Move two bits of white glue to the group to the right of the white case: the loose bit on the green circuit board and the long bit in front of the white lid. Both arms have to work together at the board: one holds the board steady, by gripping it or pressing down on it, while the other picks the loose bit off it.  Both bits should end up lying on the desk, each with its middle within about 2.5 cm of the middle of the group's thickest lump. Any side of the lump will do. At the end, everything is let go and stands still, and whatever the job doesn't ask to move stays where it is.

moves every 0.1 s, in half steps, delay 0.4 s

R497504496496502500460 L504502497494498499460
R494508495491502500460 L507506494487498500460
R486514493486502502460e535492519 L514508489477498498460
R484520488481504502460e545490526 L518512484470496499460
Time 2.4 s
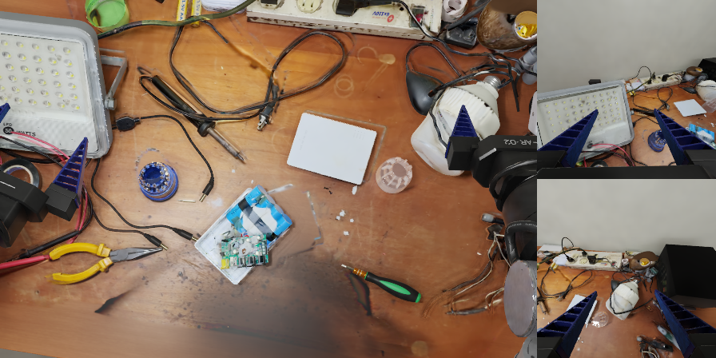C580 R574697310501558581600500499104e567693205 L439699306539528588592498460103e392652186

R481524484476504500460 L524510482467496500460
R476524484474506503477 L527506486467496500471
R471522486474506503493e521484550 L525506485467496500487
R472522485472506502500e543476549 L527506486468496498500
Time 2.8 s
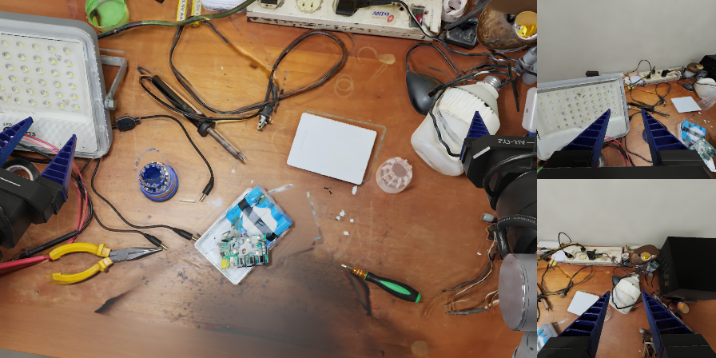C580 R573699309502564577600501497057e569692207 L440701305537537585592493462058e392651186

R475522484473504501500 L527508486467496500500
R475522484473504501500 L525506485467496500500
R471530477478502496500 L526506483467496500500
R455532474484502497500 L525508485467496500500
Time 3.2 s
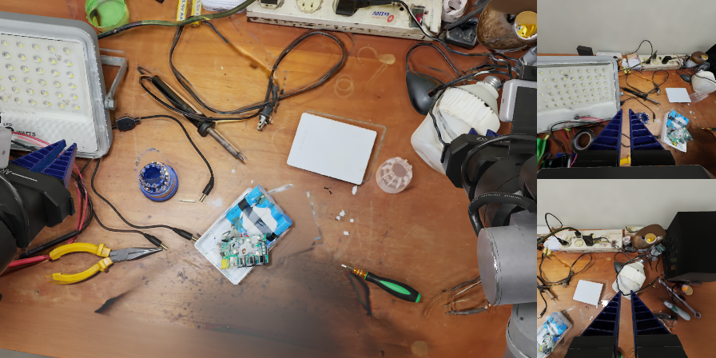C580 R568705305503577564600503491018e573690216 L444704300534558574594483470014e389651192

R466522479489500499500e522472524 L516504494480500500500
R469518481492500498500 L514504493484498501500
R454524476491502500500 L520512481473496501500
R453522478491500500500 L519506487480498500500
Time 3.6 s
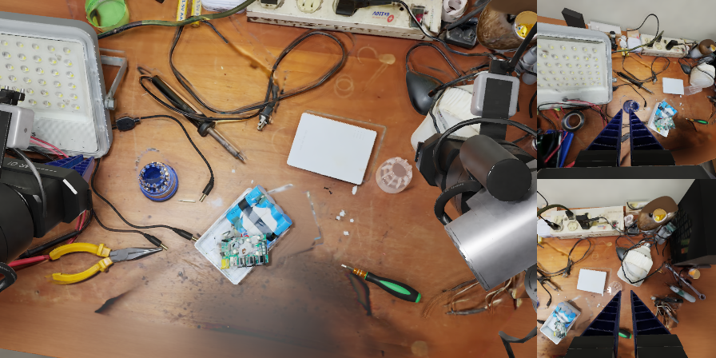C580 R560711300504588547599502486018e592677228 L450707296532577555595475481014e385650209

R462520482491500500500e497484525 L529510481485498499500
R460522481491502500500e493488525 L548518465480498500500
R458524480491502500500 L559520459480500500500
R470514488 L538510476489500499500
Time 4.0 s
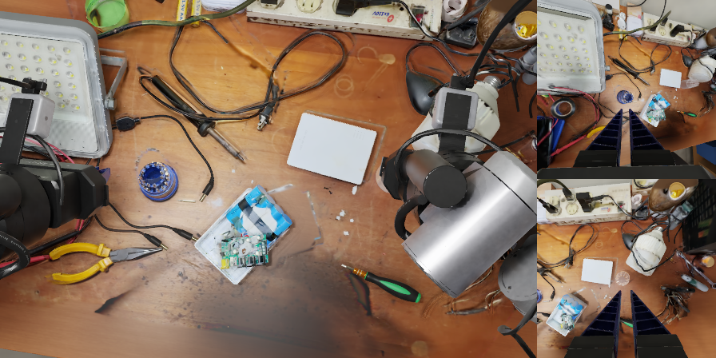C580 R552716295505592540599502485018e593674233 L454709293531585542595472487014e384650222

R476522491494500499500e498486519 L536508475489500499500
R471534491491502500500e495484524 L548514465485498499500
R469540490491502500500 L559516459481498498500
R478526494 L539508474487500498500
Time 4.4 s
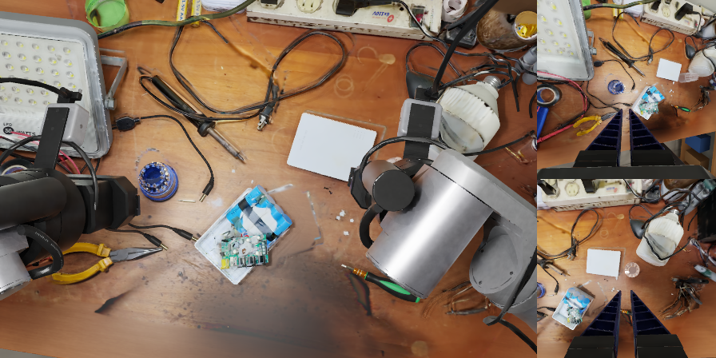C580 R544720291505594534599501484018e590673237 L462712287531590532595470492014e388654231

R485530499496500500500e499486515 L537512478487500500500
R488546503e501484516 L547522467479496501500
R492548503 L553524463478498499500
R496528500 L529514481487500500500
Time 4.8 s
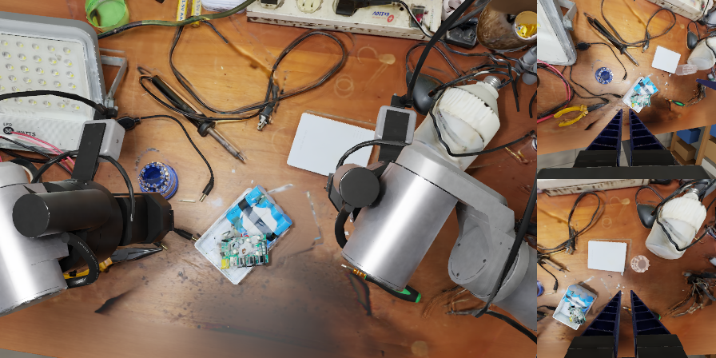C580 R538726289504596529598501482018e588671240 L472715280531592522595469497014e394660238

R496522503498502499500 L521516488491498500500e512500521
R499524506e501488512 L525522490494498499500e512500517
R498524504e505484513 L521524488493500501500
R504518506498500499500 L519520489494500499500
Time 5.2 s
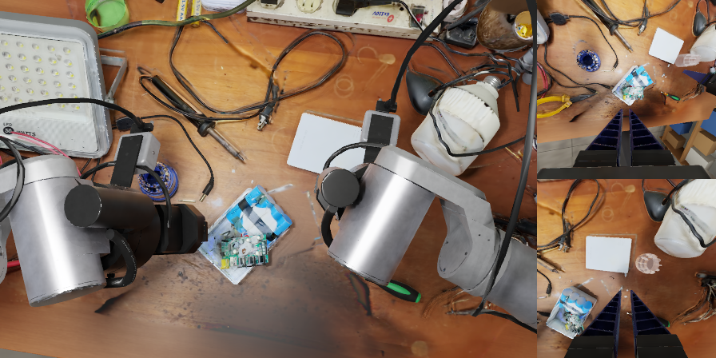C580 R535734289505596527598500482018e587670242 L480718274531595511595469503014e401666244

R501514503 L514516493
R501508503 L512510494497498501500
R499508502 L509510495e504496511
R499508502 L504512500498500499500e500492509
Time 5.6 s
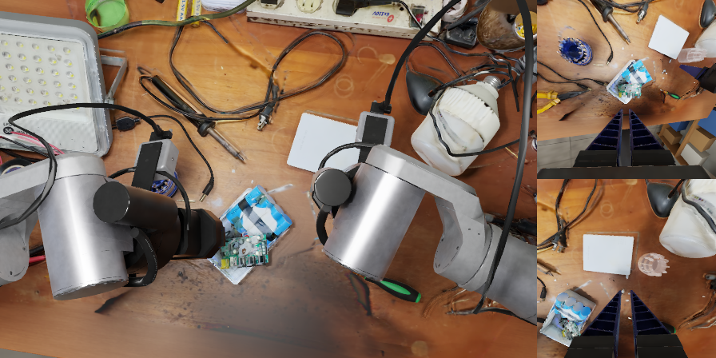C580 R535739290505596526598500481018e587669243 L485723271531595506595469505014e404668247

R499508502e502490510 L501512503
R499508502e504488511 L502510501497500501500
R505506504 L504512497
R501508503 L505510498497500501500
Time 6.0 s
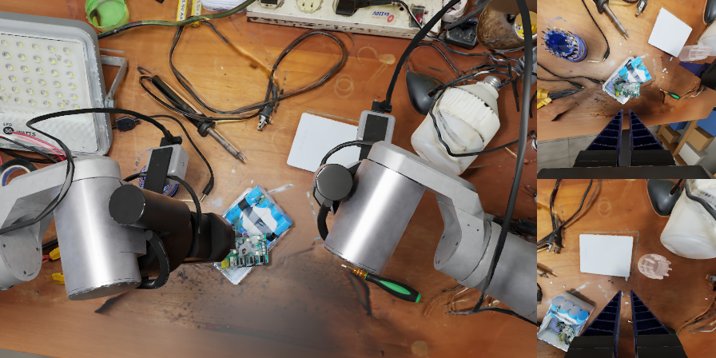C580 R535740291505596526598500481018e587669244 L487725270531595504595469506014e406669248

R501504503 L503506499
hold
hold
hold
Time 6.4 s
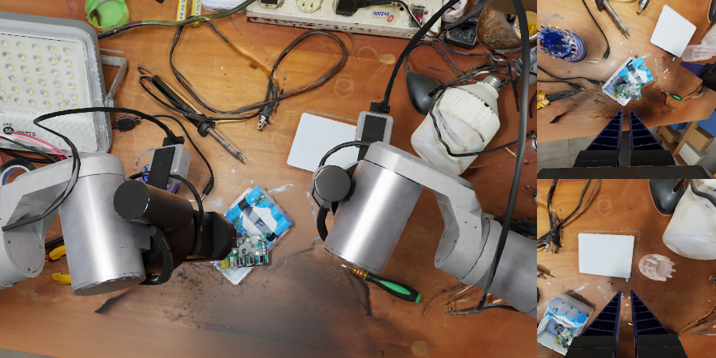C580 R535742291505597526598500481018e587668245 L488727270531595503595469507014e406669248

R499510502500504500500
R500522504500508500500
R503528504498510499500
R504526502498510499500
R504520502500510500500
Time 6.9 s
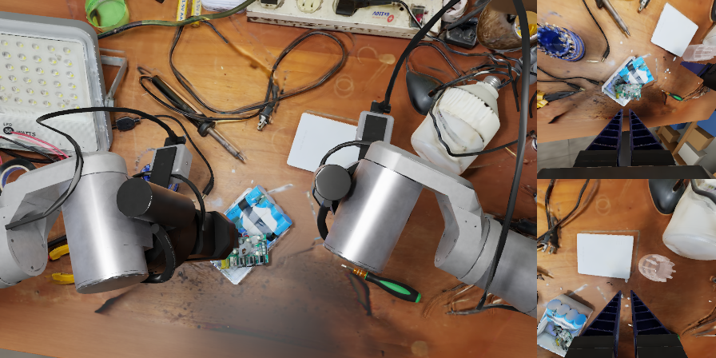C580 R535743291505596526598500480018e587668244 L488728270531595503595469507014e406669249

R502516501500506500500
R502512501
R500512500500502500500
R500512500
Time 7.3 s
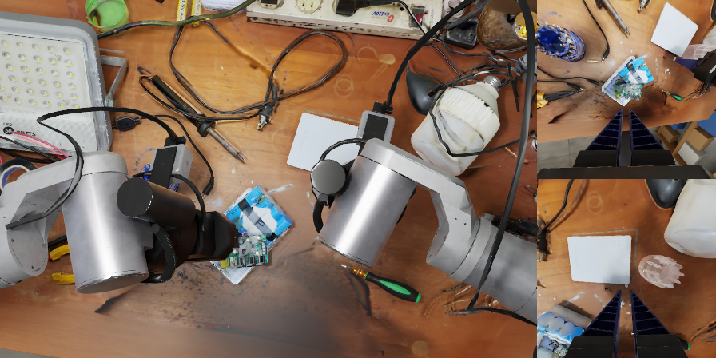C580 R536747292507597525597500474018e585670244 L488728270530595502595469507014e406669249

R500512500
R501512503
R502510501
R500504500
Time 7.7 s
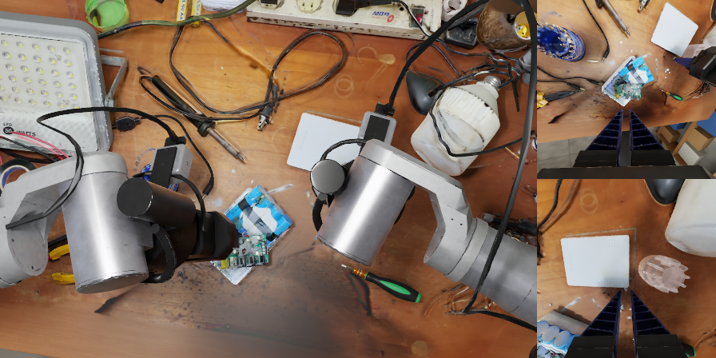C580 R536750293507597525596500472018e584671244 L488728270530595502595469507014e406669249

hold
R501502498500500500482
R501502498500500500482
R501502498500500500495
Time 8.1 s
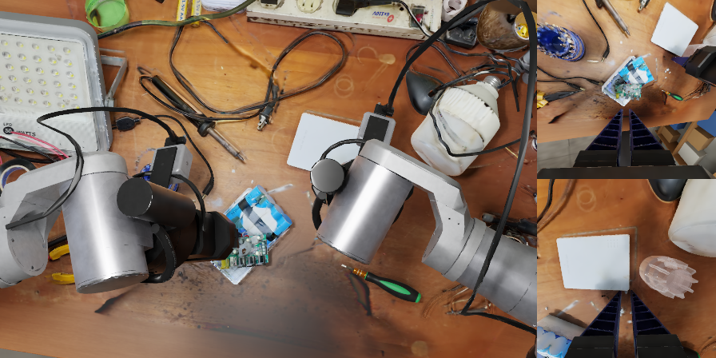C580 R536752293507597525596500472018e584671243 L488728270530595502595469507014e406669249

hold
hold
hold
hold
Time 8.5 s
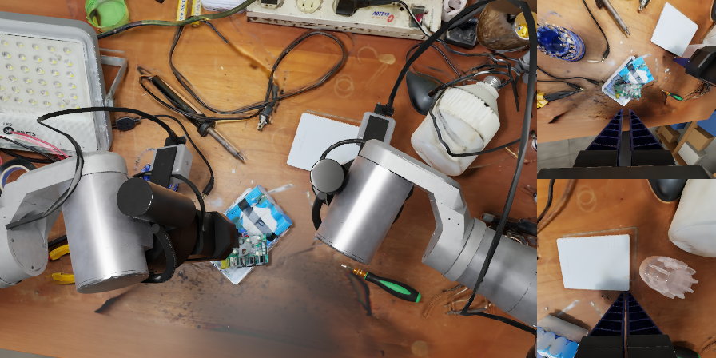C580 R536752293507597525596500472005e584671243 L488728270530595502595469507014e406669249

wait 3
R498490495
R497480492
R490480489
R484486488
R484492488
R488494492
R494502495
R493506497
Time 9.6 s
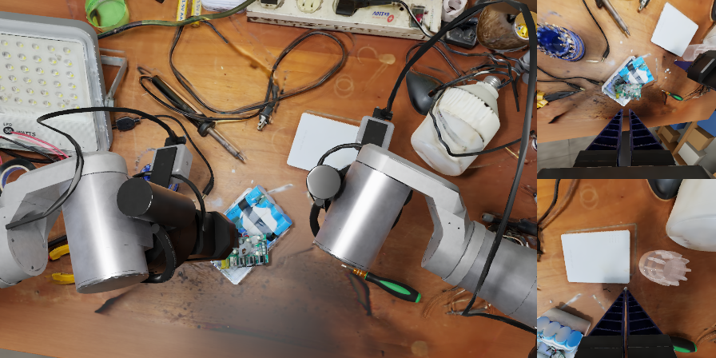C580 R535749291508597525596500471005e584671243 L488728270530595502595469507014e406669249

R494508495
R496506498
R498506499
R499508502
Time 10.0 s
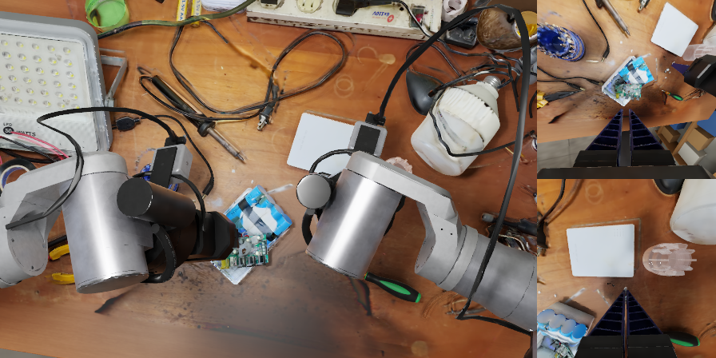C580 R533749289507597525596500472005e583672243 L488728270530595502595469507014e406669249

R499510502
R500506500500502500514
R498500499500500500510
R499498502500500500505
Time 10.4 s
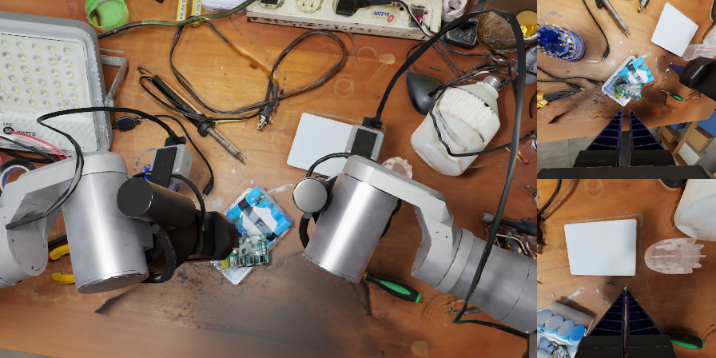C580 R532750288507597525596500472005e582672243 L488728270530595502595469507014e406669249

hold
hold
hold
hold
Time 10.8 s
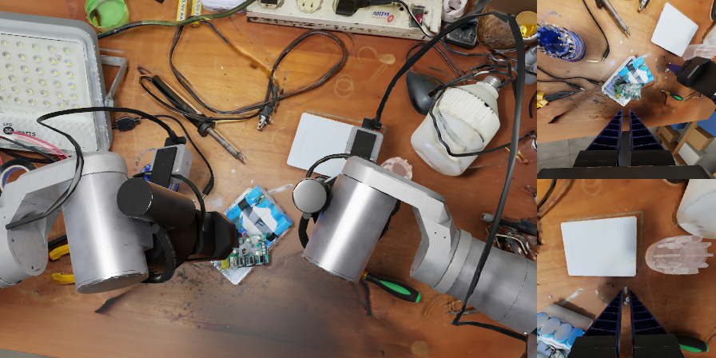C580 R532752288507597525596500471014e582673243 L488728270530595502595469507014e406669249

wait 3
R500484496
R499466493
R501464498506488505486
R503470499514474509486
R506474496514470509500
R504472495514468509500
R504472497515468510500
